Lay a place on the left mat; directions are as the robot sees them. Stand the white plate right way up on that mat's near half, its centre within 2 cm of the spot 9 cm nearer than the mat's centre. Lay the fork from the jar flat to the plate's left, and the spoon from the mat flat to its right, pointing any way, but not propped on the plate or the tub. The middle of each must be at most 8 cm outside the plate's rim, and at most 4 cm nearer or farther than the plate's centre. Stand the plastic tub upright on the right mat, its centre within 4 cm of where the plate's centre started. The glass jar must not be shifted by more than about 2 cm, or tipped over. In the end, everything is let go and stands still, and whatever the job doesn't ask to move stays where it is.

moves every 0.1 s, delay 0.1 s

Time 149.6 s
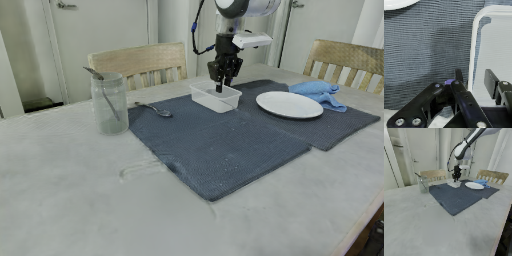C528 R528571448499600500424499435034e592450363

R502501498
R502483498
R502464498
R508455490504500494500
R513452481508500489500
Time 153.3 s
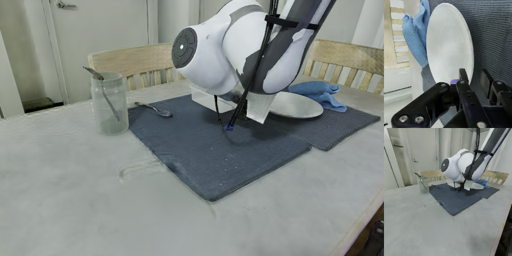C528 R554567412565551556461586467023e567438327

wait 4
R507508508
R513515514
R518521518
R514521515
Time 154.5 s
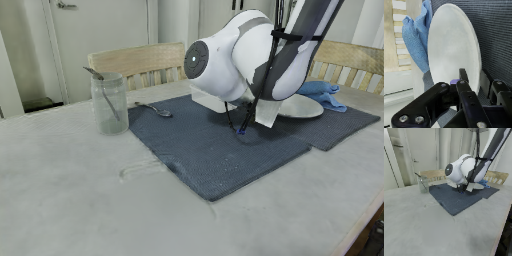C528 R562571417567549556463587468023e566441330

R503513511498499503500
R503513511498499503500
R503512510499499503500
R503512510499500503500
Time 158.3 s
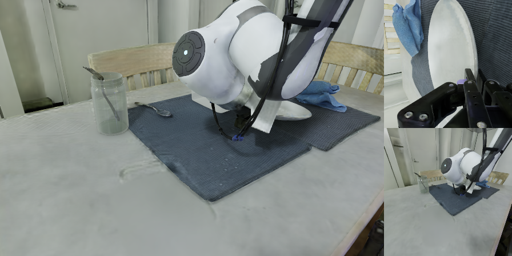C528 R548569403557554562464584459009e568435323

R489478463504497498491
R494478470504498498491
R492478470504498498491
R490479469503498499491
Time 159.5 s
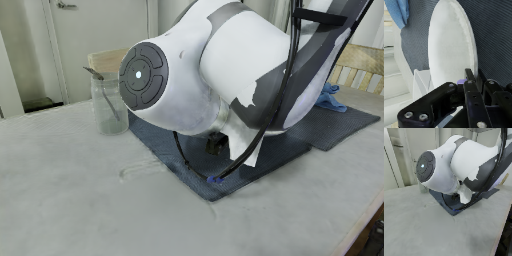C528 R526568376544554572472584453009e565434311

R480488475503499498491
R485489480503500497491
R491497486503501497491
R497503492503502497491
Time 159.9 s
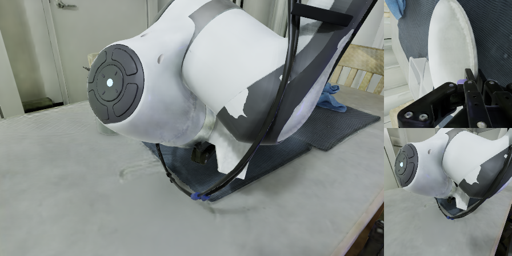C528 R518567368540555574473584452009e564435308

R500506496503502497491
R502505498504503497491
R503503499504503497491
R504501500504503498491
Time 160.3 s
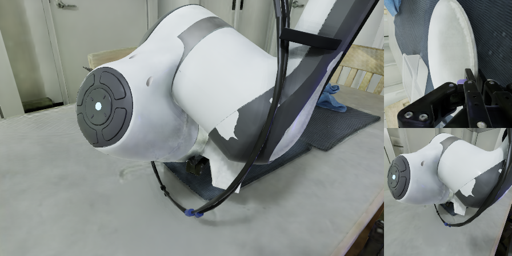C528 R516571366539554574475584452009e561439307

R504503500503503499491
R505505500502503499491
R505506500502503500491
R506506501502503500491
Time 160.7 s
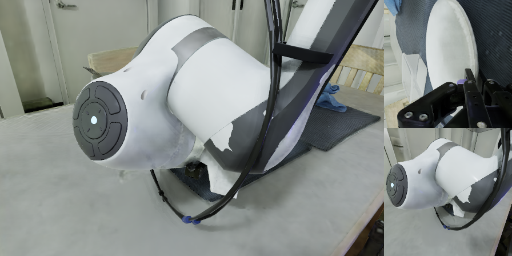C528 R515573366540553575476585453009e560441307

R506504501502503500491
R506502501502503500491
R506501501502503500491
R506501501502503500491
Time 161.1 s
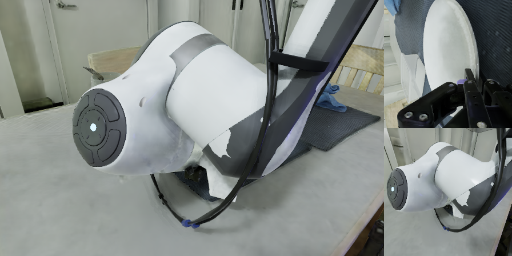C528 R515574366540553575476585453009e559442307

R506501501502503500491
R506501501502503500491
R506500501501503500491
R506500500
R505500500
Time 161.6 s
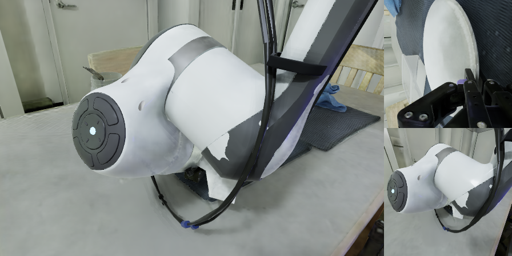C528 R516574366541552575475586454009e559442307

R504500499
R502499499
R501499498
hold
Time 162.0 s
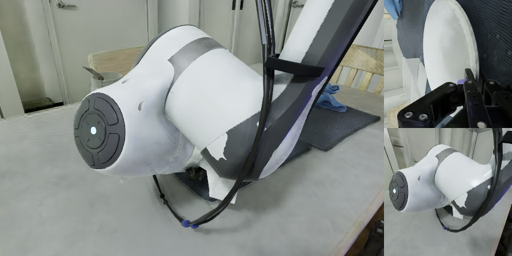C528 R517574367542552575475586455009e558442306

hold
hold
R500499499500500500515
R500499499500500500515
R500499499500500500514
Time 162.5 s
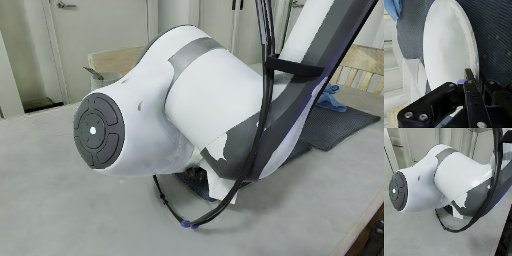C528 R517574366543552574474586455013e558442306

R499498501501499500506
R499498502
R499498502
R499498502
R499498502
R499498502
R499498502
R499498502
R493495492
R488492482
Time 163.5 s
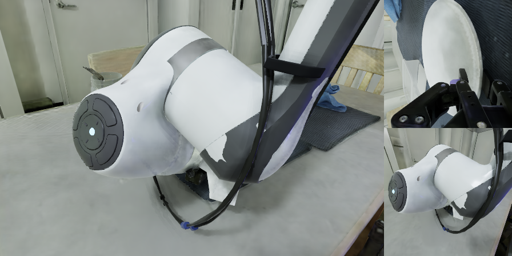C528 R517574366543552574474586455024e558442306

R484480475
R483470470
R482459479495495500500
R481452489490491499500
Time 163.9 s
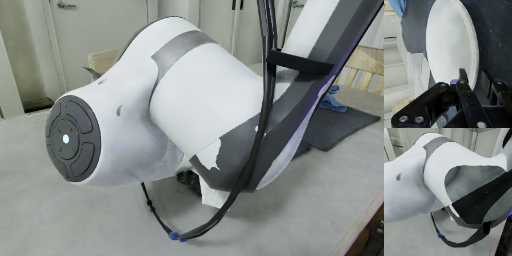C528 R512569360540550577475587457024e559441303

R481457501485485498505
R482464508483481497505
R482475511481478497506
R482482512480476497500
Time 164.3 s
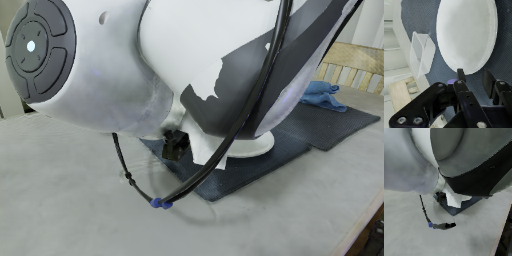C528 R504556360531556577482583446029e566432303

R481486511480475498500
R480486510480475498500
R479485509481475498506
R478483509482474498506
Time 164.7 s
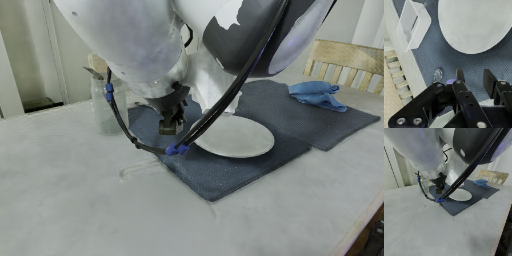C528 R497552365516569571498572431032e573425309

R477483509482474499506
R477483508482474499500
R478483508482474499500
R478483507481475499500
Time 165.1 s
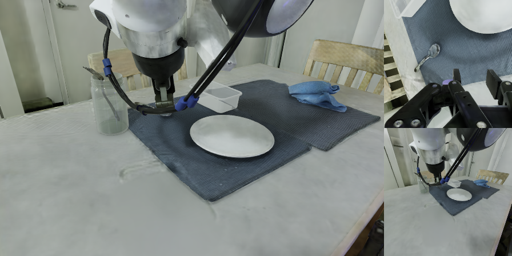C528 R489547370502579562517561422039e579422314

R477483506481475499505
R474482506482475500505
R471481508482475500511
R469481509483475501507
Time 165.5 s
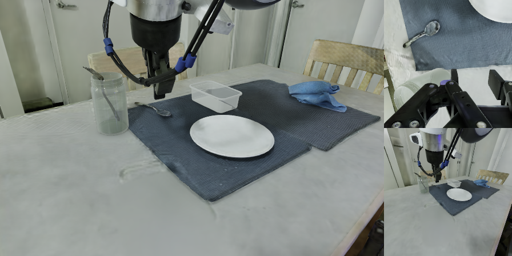C528 R483543373492588546537546419045e583420319

R467481511483475502505
R465483512483475502500
R463485514483475503500
R462488515483475502500
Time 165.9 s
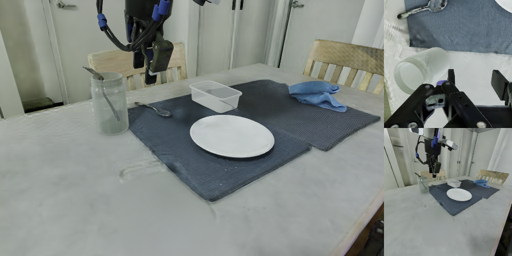C528 R477537375484595528556532423052e586421326

R463489516483475501500
R462489516483476501500
R460488516482476502500
R460488516482476502500
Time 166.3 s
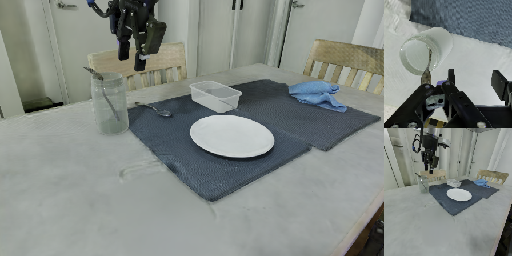C528 R470534379482598509573520435052e585426335

R467491513486483503500
R467492513486484504500
R470493511487485504500
R471491511487485504500
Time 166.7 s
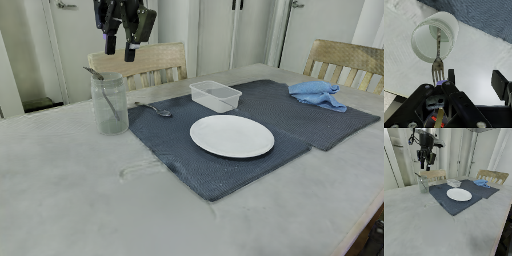C528 R464532382484598494584511447052e582434342

R475492511489489504500
R477492511490491505500
R479493509491491505500
R479493508491491504500
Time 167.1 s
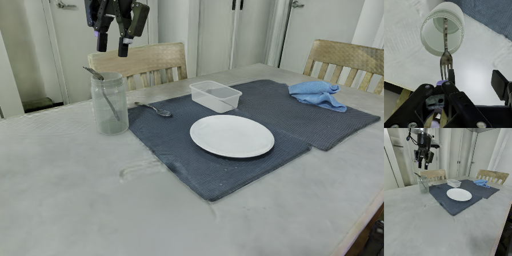C528 R460530384486598485589506456052e578442347

R479492508491491504500
R478492508491492505500
R478493508492492505500
R481494507493494505500
